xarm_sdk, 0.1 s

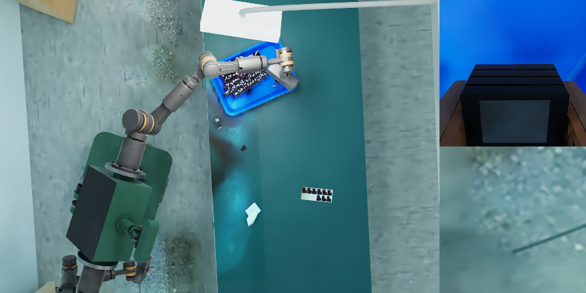R 306 -417 -416, 16 0 -99, 0 -100 0, 72. L 663 776 68, 0 0 -100, 94 -34 0, 24. Base. Camera 509 452 1976, -1 -3 -100, 95 31 -2
right.set_servo_cartesian([306.0, -416.7, -416.3, -179.9, -9.1, 0.0])
right.set_gripper_position(849)
left.set_servo_cartesian([663.3, 776.0, 67.5, 179.9, -0.1, 70.1])
left.set_gripper_position(286)
base.move(0.0, 0.0, 0.0)

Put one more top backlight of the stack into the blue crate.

left.set_servo_cartesian([661.6, 777.8, 51.2, 179.8, -0.1, 70.1])
left.set_gripper_position(236)
